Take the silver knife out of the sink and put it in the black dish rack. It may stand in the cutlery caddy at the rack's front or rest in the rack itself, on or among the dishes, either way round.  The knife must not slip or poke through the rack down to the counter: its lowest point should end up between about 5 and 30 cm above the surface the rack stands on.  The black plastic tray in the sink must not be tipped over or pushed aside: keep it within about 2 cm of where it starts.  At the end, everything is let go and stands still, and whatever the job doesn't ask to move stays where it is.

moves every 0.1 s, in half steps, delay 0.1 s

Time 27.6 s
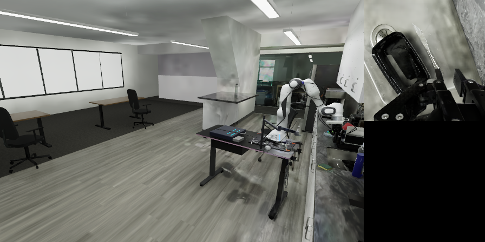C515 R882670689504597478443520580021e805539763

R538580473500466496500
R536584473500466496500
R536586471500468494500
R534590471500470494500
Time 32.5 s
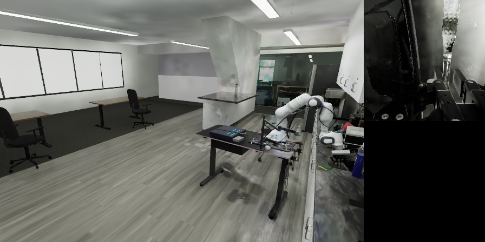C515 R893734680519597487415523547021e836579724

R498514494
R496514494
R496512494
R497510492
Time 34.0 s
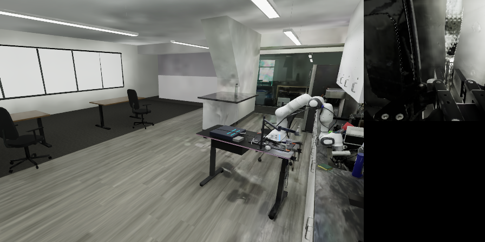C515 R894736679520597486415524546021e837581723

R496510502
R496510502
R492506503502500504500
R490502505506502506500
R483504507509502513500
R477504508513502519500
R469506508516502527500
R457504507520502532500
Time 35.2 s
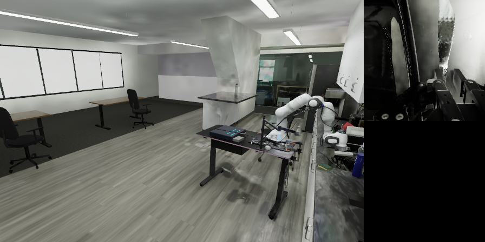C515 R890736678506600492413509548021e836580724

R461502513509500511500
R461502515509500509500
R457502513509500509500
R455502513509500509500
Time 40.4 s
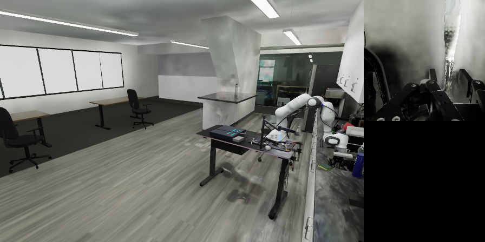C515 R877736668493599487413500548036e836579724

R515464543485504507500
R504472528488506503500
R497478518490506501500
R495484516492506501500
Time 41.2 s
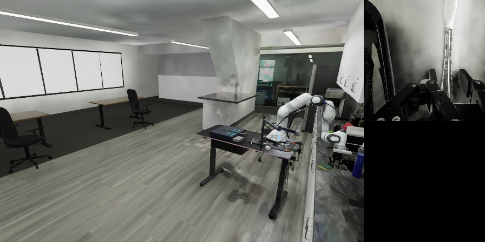C515 R881736676485596477412498548036e848579737

R501498508496504498500
R503502508498506496500
R503502508498506496500
R503502508498506496500
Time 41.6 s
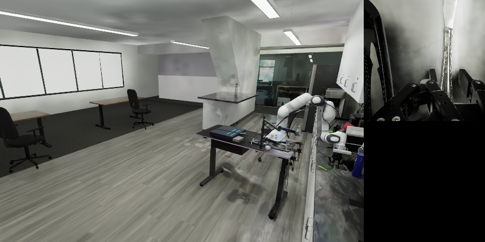C515 R881736676485596477412498548036e848580737

R503502508498504496500
R503502508498504496500
R503502508498504496500
R503502508498504496500
R503502508498504496500
R503502508498504496500
R503500508498504496464
R503500508498504496464
R503500508498506496467
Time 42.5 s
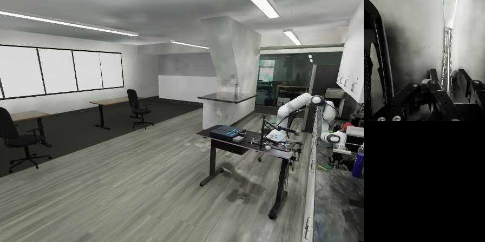C515 R881736676485596476412498548023e848580737

R501496510498506496477
R503496512498506496486
R503496512500506496486
R503496512500504496486
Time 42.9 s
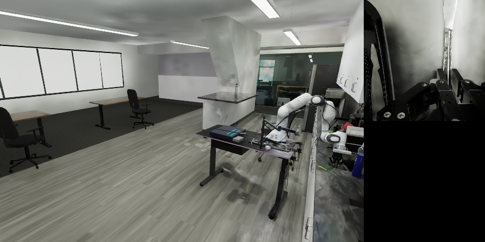C515 R881736675485596476412498548014e848579737

R503496512500504496490
R503472512500506496490
R503448512500506496490
R501400512502506494490
R501352514504506494490
R495314518508508495490
R486342521508506497490
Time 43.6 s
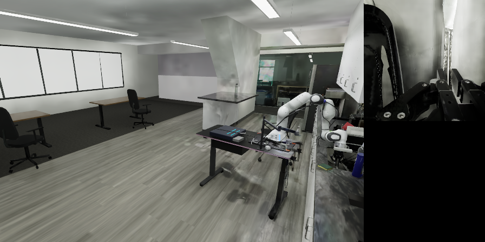C515 R883728674487596476413501549014e845574738

R480338525512506495490
R476338530516506495490
R475328534519506493490
R479360533516504495490
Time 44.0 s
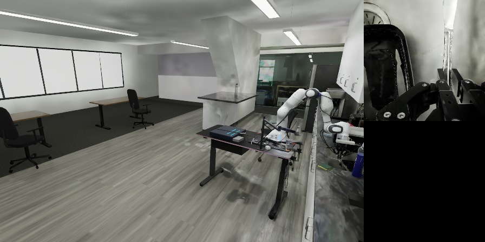C515 R883706674489597480415501553014e832559742

R477352532517504493490
R477348536519506491490
R481332543523508490490
R483364539519506491490
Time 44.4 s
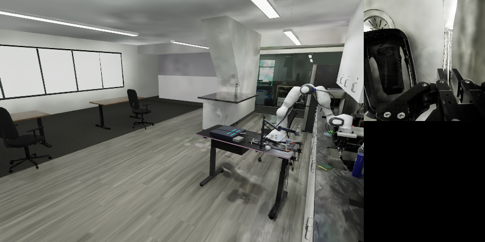C515 R882690674491599485417501555014e823551746

R485356541519504489490
R490354551519506487490
R495340562523506486490
R505326573523508486490
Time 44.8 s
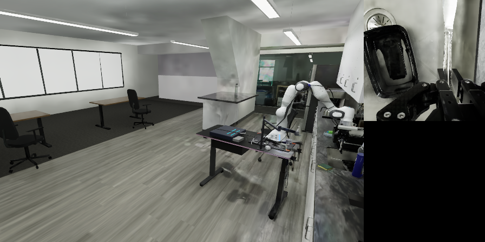C515 R882669677496600494420500559014e812543754

R503364560517504489490
R509364567517504487490
R516368579519506485490
R523358592523508484490
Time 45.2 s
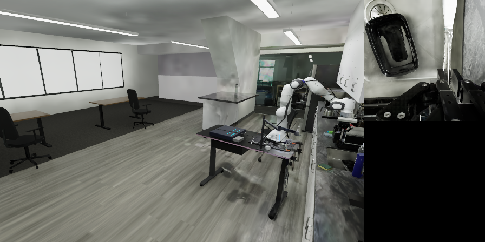C515 R883651684502600501422501563014e804539762

R532348605521508484490
R524382584517504487490
R527384592515506487490
R536390605517510487490
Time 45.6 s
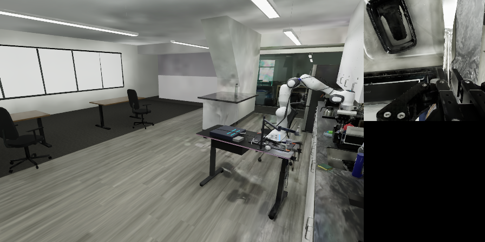C515 R887635692508599507424501565014e799537768

R547384624521512486490
R536406601517508489490
R542408609515508487490
R547410616517510487490
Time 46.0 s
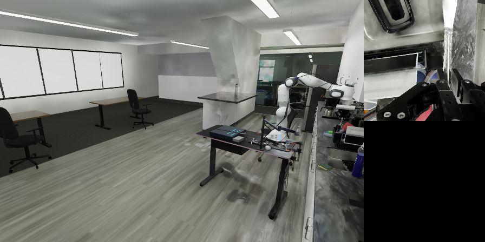C515 R895622705515598513428501569014e795536773

R551416622517510487490
R551422620517508487490
R546428614515508489490
R531444591513506491490
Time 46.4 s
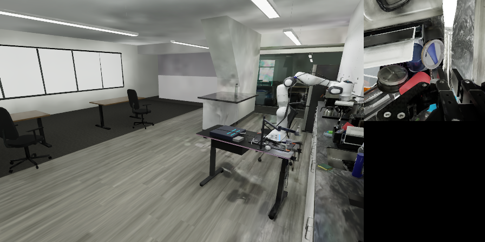C515 R904613719521596518431502572014e793536777

R532450587513504491490
R535452591513504491490
R543450600515506489490
R536454587511506491490
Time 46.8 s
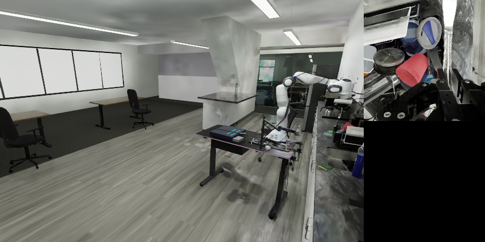C515 R908610727524595521433501574014e792536778

R540456587511506491490
R544458588509506489490
R553458594511506487490
R544464582509506489490
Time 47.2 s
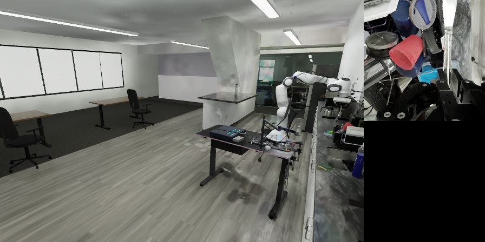C515 R915607738528593524435500576014e791536779

R546466584509506489490
R548468584509506489490
R555468592509506487490
R546472580509504489490
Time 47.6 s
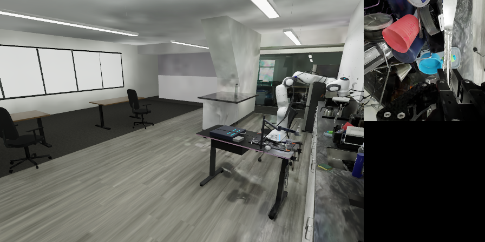C515 R922604748532591526437500577014e792536780

R550476580509506489490
R556482580509506489490
R564484587511506487490
R552484576509504489490
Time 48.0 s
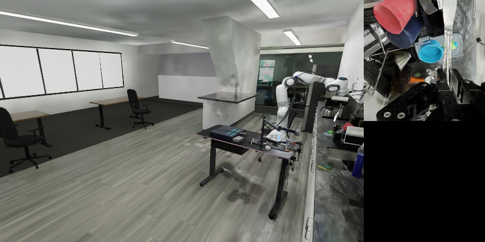C515 R930603758538588528439501579014e793536781

R557490574511506489490
R563492573511506489490
R572494578511506487490
R561494567511504491490
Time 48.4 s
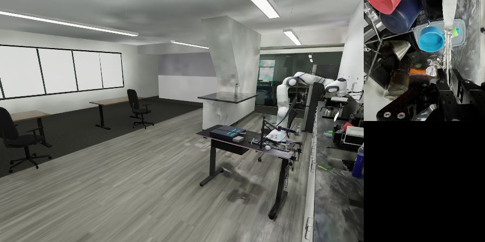C515 R939605767542586529441501581014e796536780

R565502563511504489490
R566508555511504489490
R566510551511504489490
R560510549511504491490
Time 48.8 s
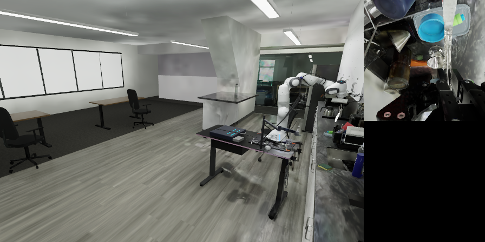C515 R947608773546583531443501582014e802537778

R547502540509504493490
R540498533509502493490
R534496527507502492490
R530494524507502492490
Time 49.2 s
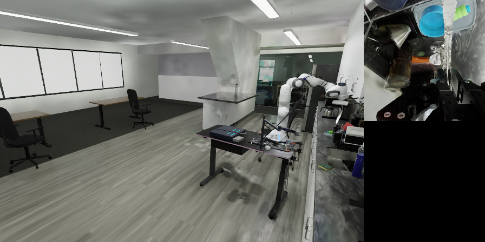C515 R953612776548582532444501583014e807538776

R526494524506500494490
R522492524506500494490
R522490524506500494490
R522490524505500492490
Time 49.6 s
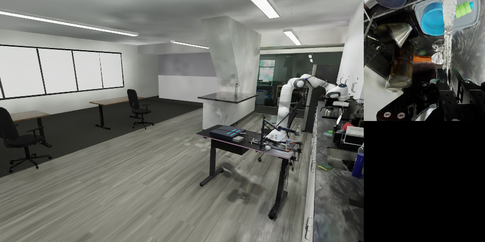C515 R956615776549581532445500584014e810538775

R522490524505500492490
R516486523504498494490
R510482523504498494490
R508478521504498494490
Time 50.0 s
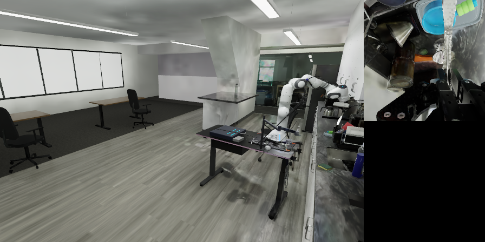C515 R958616776550581532446500584014e811539775

R506476521504498494490
R504476520504498494490
R504478520502498494490
R503480518
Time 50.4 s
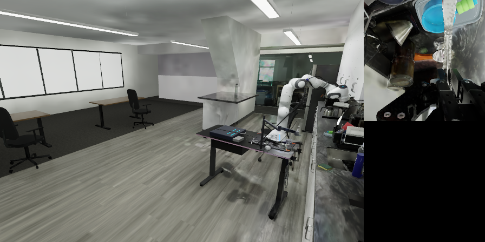C515 R959615777551580533446499584014e811539775

R499486512
R496492506
R494496500
R494498498
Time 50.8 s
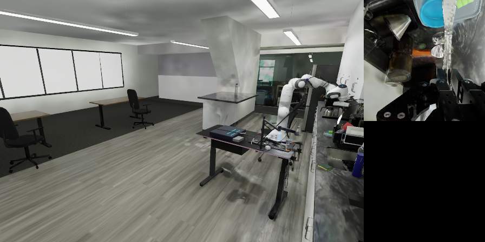C515 R959613779552579534445500584014e811539775

R494502498
R494502498
R494504498
R494504498
R494504498
R494504498
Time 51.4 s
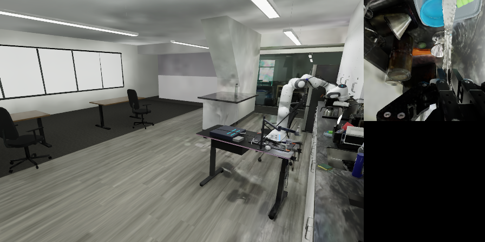C515 R959613779552579534445500584014e811539775

R496502498
hold
hold
hold
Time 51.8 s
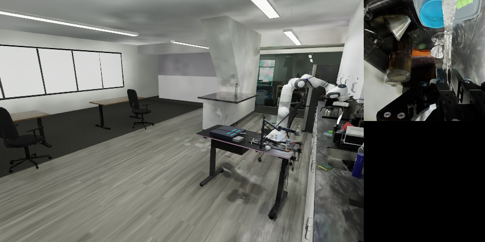C515 R959614779552579534445500584014e811539775

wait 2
R494524494
R491548491
R485574487
R481590485
R487578487
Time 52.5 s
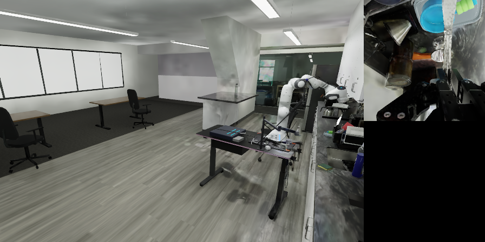C515 R956621777552579533445501584014e811539775

R489580487
R491580487
R495570490
R497568490
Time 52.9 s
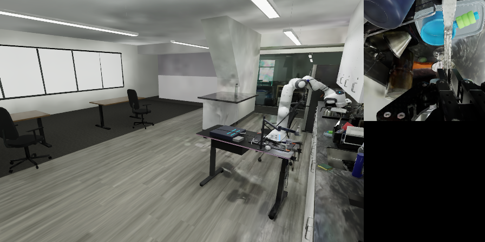C515 R953633775552579533446501584014e812539774

R499560492
R500554494
R502546496
R504538498
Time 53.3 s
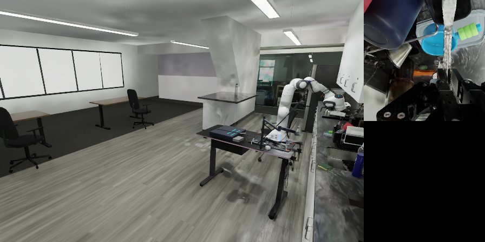C515 R951640773552579533446501584014e814540773

R506532500
R508526501
R508524503
R508524503
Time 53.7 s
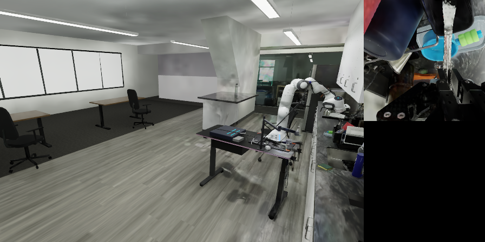C515 R950645772552579533446501584014e816541772

R508524503
R510522503
R512516505
R514510505
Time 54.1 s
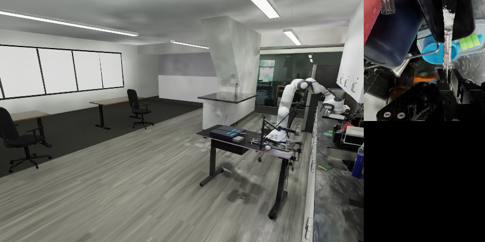C515 R949647771552579533446501584014e817541772

R514506507
R514506507
R514504507
R514504507
R514504507
R514504505
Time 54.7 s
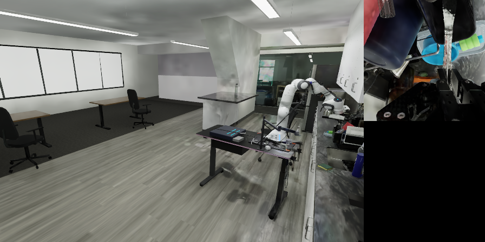C515 R949648771552579533445501584014e817541771

R512500503
R510496501
R508496499
R504496500
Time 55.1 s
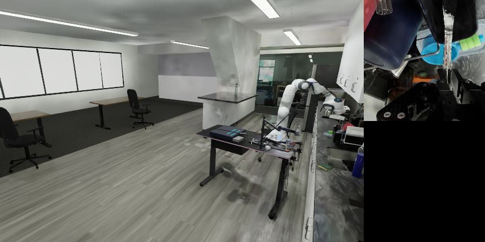C515 R951649772552579533445501584014e819542771

hold
hold
hold
hold
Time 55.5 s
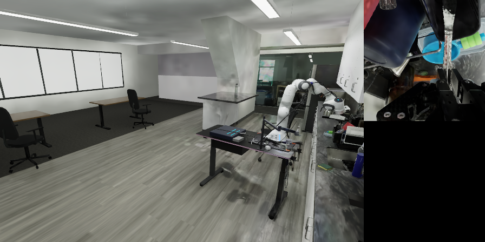C515 R951648772552579533445501584014e819542771

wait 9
R496500500502500502536
R496500500502500502536
R496498500502500502535
R496498500502500502526
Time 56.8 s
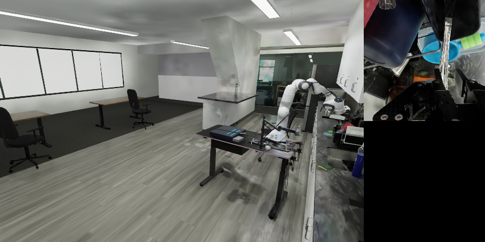C515 R951648772552579533445501584029e819542771

R481476493502500500517
R467454483500500500507
R444416478
R422390476
